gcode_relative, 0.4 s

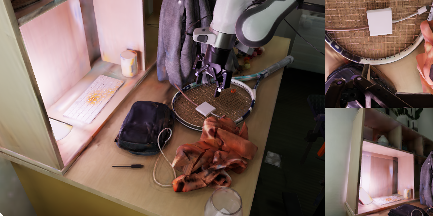R 554 -111 143, 15 13 -98, -65 76 0, 86. Camera 648 722 761, 5 -76 -65, -100 -7 0

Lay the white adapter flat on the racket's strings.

G91 G1 X0.0 Y0.1 Z0.2
